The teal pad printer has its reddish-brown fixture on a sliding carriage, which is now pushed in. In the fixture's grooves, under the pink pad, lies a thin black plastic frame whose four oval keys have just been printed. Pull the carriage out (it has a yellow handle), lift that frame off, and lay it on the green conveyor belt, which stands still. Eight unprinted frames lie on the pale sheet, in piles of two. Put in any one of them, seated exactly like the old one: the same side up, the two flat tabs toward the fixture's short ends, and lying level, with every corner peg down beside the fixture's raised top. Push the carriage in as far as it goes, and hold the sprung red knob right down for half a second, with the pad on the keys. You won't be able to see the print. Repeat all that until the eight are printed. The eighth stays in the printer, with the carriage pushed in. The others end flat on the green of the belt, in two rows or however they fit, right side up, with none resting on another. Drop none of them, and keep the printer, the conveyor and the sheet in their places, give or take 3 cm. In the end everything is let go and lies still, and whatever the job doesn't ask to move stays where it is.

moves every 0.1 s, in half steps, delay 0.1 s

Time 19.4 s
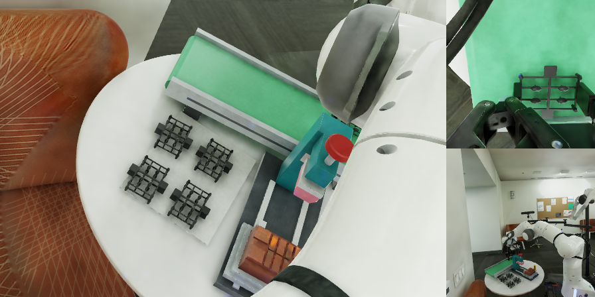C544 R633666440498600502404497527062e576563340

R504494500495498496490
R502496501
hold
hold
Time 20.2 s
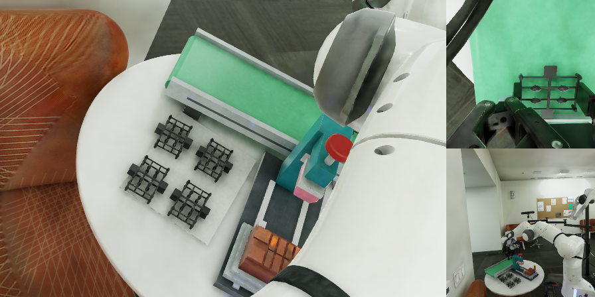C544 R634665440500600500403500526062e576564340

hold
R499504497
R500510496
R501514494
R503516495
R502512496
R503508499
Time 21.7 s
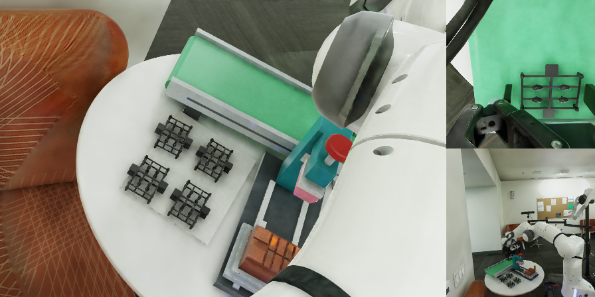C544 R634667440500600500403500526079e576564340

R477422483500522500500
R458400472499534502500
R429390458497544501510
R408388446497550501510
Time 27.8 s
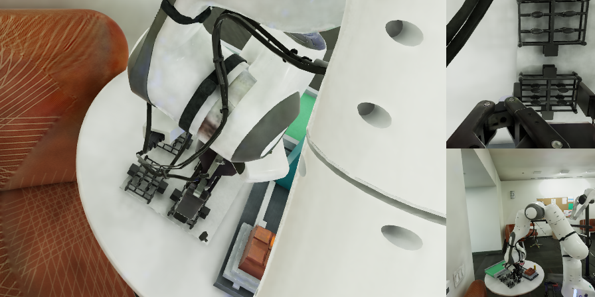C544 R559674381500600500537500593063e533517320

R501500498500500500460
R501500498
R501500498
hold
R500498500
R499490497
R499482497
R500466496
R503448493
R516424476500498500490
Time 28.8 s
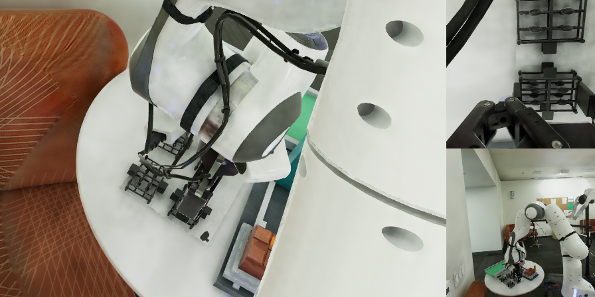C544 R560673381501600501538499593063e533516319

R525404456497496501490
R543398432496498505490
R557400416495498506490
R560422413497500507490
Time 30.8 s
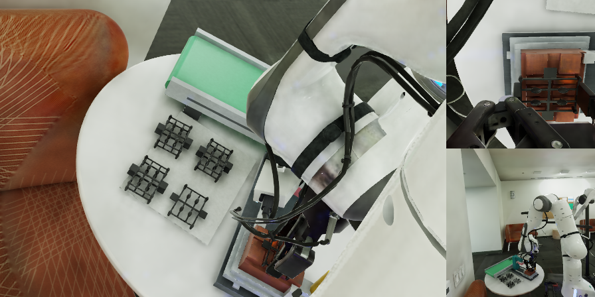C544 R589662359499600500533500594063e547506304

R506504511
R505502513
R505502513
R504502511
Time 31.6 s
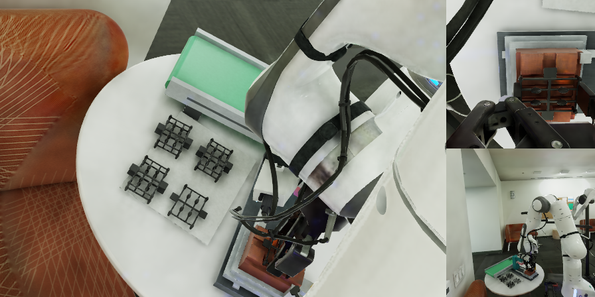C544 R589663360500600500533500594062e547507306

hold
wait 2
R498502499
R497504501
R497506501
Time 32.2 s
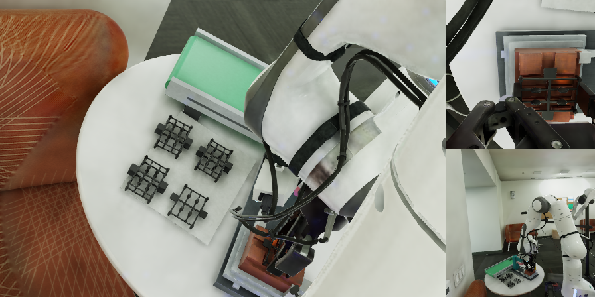C544 R589663360500600500533500594062e547507307

R498508499
R500508500
R502506501
hold
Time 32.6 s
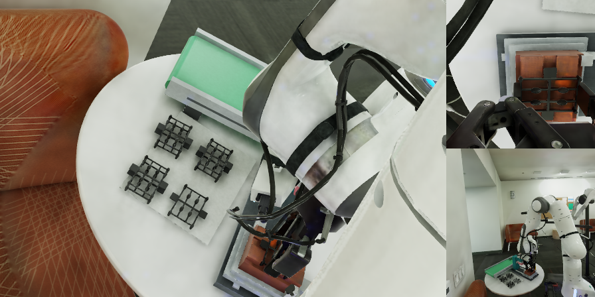C544 R589664360500600500534500594062e547507307

hold
hold
hold
hold
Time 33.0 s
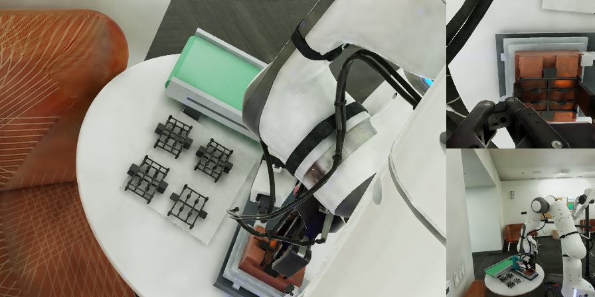C544 R589664360500600500533500594062e547507308

R500500500500498500522
R498500499500498500522
R498500499500498500522
R500500500500500500515
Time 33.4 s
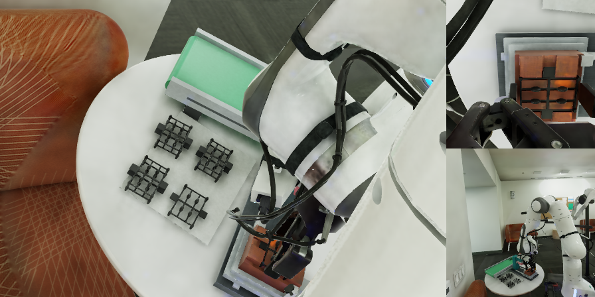C544 R589664360500600500533500595074e547508308

R500490496500500500507
R499480493
R497464492502500501500
R493450490505500504500
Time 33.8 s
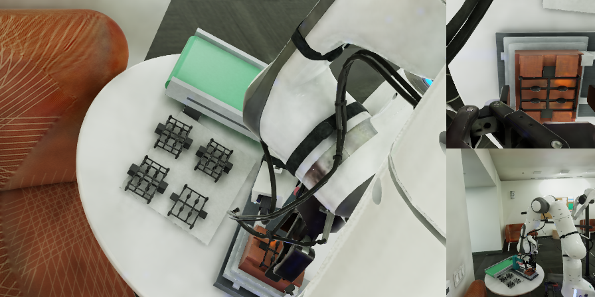C544 R590664360500600500532500595085e547507307

R494434480508500511460
R492426465512502517460
R507438443515502520460
R516454428518500524460
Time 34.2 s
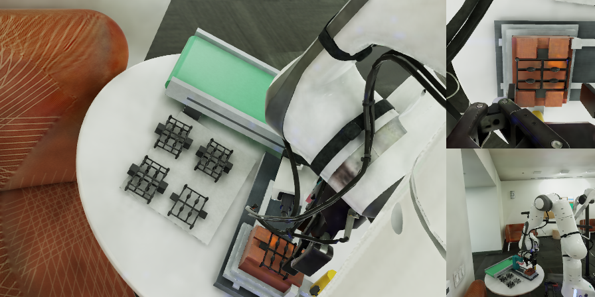C544 R594658359499600503532497595068e549504301

R525470419519498526460
R530480417519498526460
R529496428518498524460
R528508440517498521464
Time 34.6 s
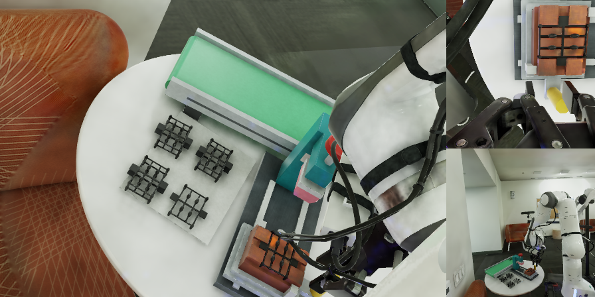C544 R601654348490599511533493594032e556501291

R515530463513498515473
R510548483507496510482
R506560501500496504491
R507570512495496502500
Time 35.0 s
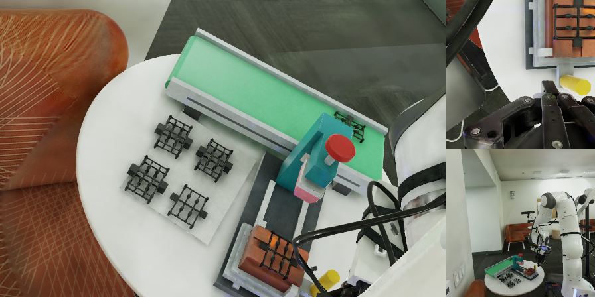C544 R605657342483597520534487593001e558502293

R510556522493496501500
R513540528493498501500
R517522534
R517510539
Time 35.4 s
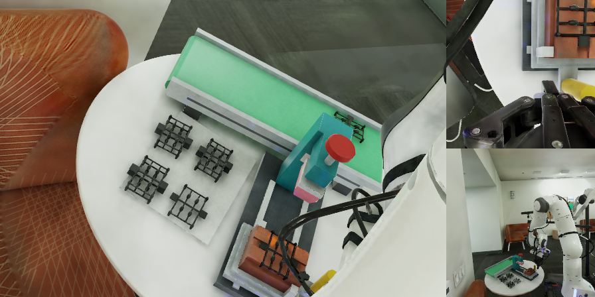C544 R606664345483597517531489594000e558507305

R518504551
R521502563
R525502578
R530502591
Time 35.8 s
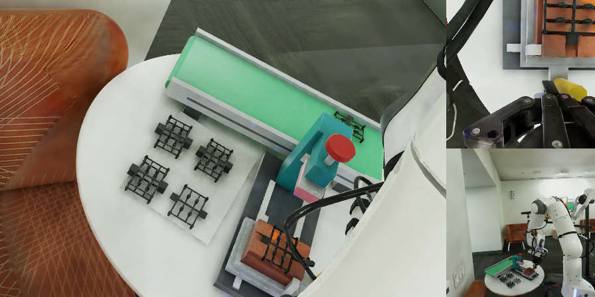C544 R608665352483597517531488595000e557510310

R526502581
R524504575
R522504566
R521502559
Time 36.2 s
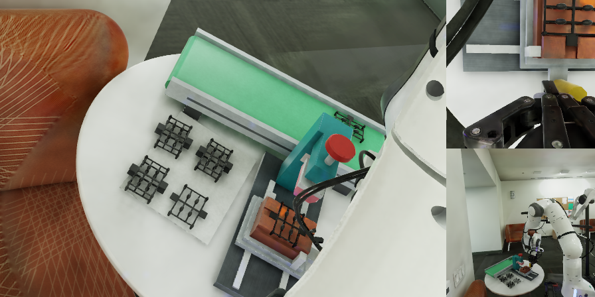C544 R612665364483597518531488594000e557513315

R518502551
R513502535
R511502527
R510500525
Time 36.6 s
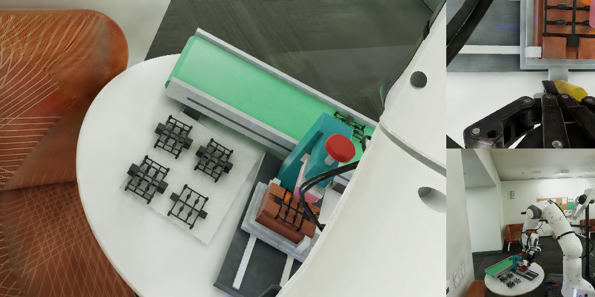C544 R614665371483597518531488594000e557516319

R510498525
R510498525
R508498521
R508494521
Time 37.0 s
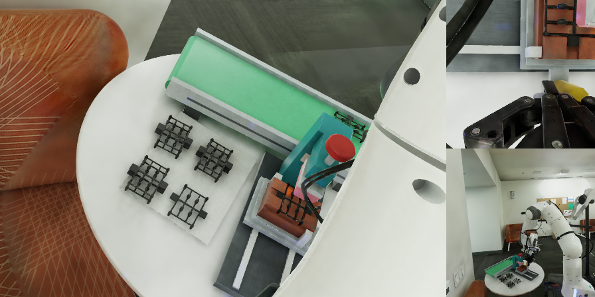C544 R615666374483597518531488594000e557518320

R506490520
R506490516
R503490512
R502490510
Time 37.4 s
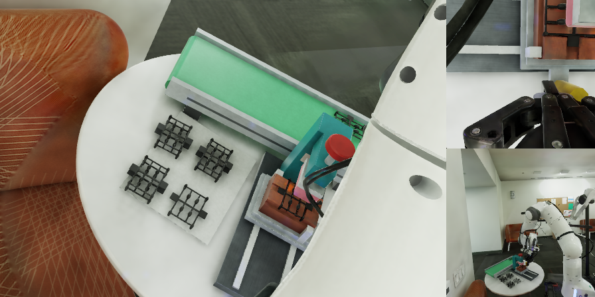C544 R616665375483597518531488594000e557519321

R501490507
R501492507
R501492507
R502492505
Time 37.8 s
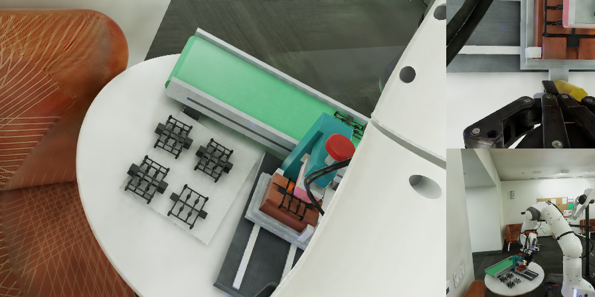C544 R616665376483597517531489594000e557519321

R503494504
R503494504
R503494504
R503496504
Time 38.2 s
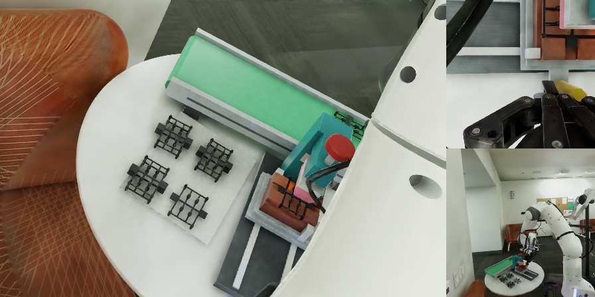C544 R616665376482597516532490594000e557518321

R503496504
R503496504
R503496504
R503496504
R503496504
R503496504
R503496504
R499494493
R496492480
R493482468
R486472454
R480442458
R475420459
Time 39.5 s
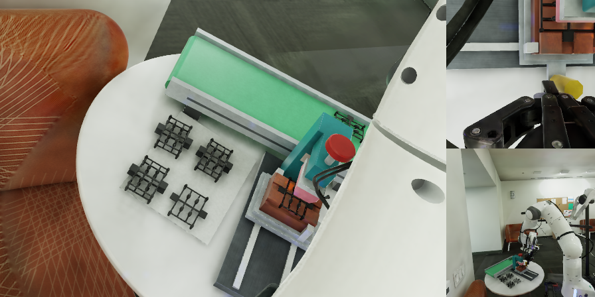C544 R618662375483597517533489594000e557517319

R466390464
R457370469
R452360471500500509500
R449358472502500510500
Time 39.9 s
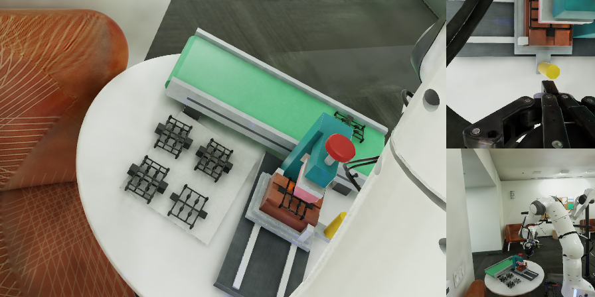C544 R620645375486598516532489594000e555508308

R442374477501500512500
R435390483501500512500
R418426506499500511500
R407456525500498509500
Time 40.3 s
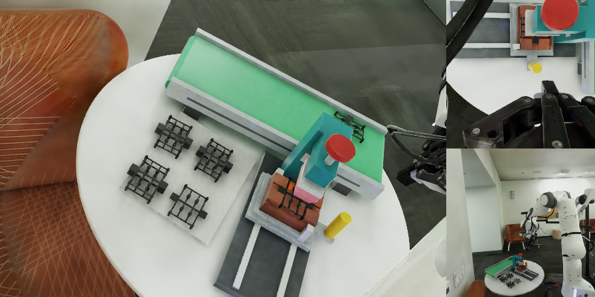C544 R618623376486597518533488594000e557500289

R415486522498496508500
R413508530495496506500
R414518537494496504500
R426520531494496504500
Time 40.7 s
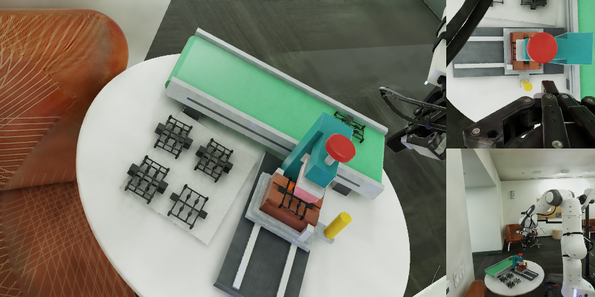C544 R609616382484597520533487593000e557499283

R434532533494498504500
R442546530495498502500
R455562521495500502500
R468572512
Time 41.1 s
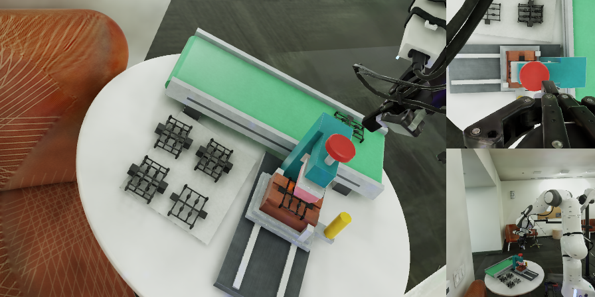C544 R601617388482597519533488594000e555499286

R480574504
R487574499
R489570495
R490564493
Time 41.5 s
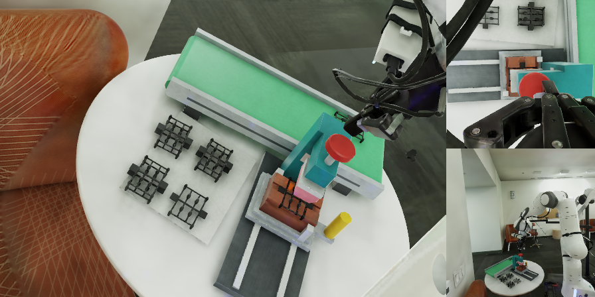C544 R599623390482597518534489593000e553501292

R490556493
R491552491
R492550489
R492548489
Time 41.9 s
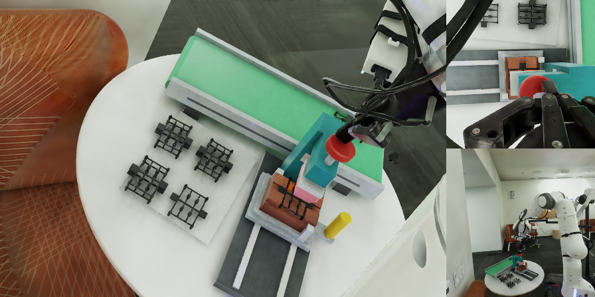C544 R599628390482597518534489593000e551502296

R492548489
R491550487
R491552487
R491548487
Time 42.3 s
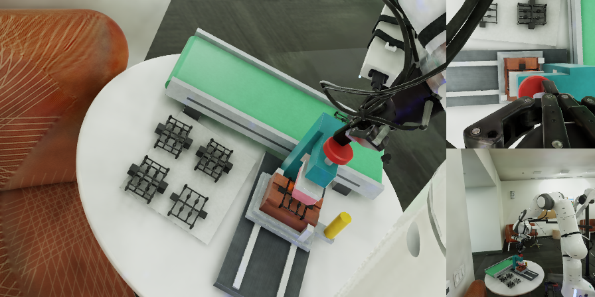C544 R599629391482597518534489593000e551503298

R491544487
R492542485
R492540485
R492538485
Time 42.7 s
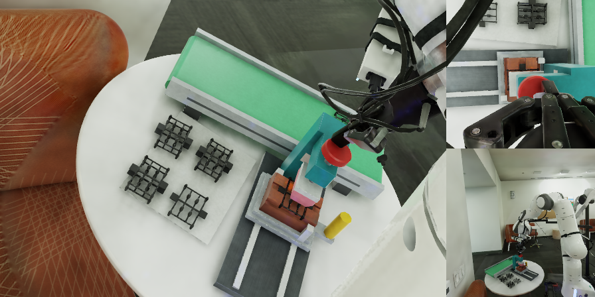C544 R599630391482597518534489593000e551503299

R492536485
R492528485
R492520485
R492512485
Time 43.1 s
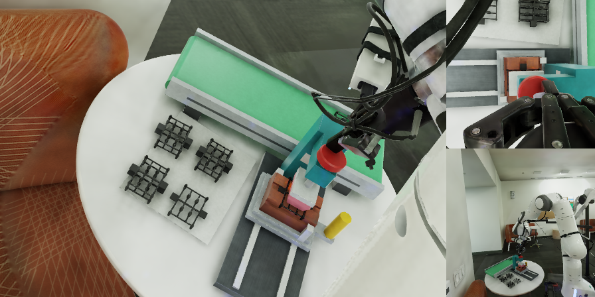C544 R599634391483597518533488594000e550504301

R492510485
R492510485
R492510485
R492510485
R492510485
R492510485
R492510485
R492510485
R492510485
R492514485
R492520485
R492520485
R492520485
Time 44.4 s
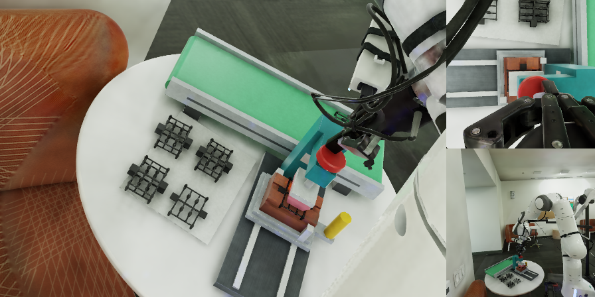C544 R599634391483597519533488594000e551504301

R492520485
R492520485
R492520485
R492520485
R492520485
R492520485
R492520485
R492520485
R492520485
R492520485
R492520485
R492520485
R492520485
R492520485
R492520485
R492520485
R492520485
R492520485
R492520485
R492520485
R492520485
R492520485
R492520485
R492520485
R492508485
R492496485
R492462485
R492428485
R501412487
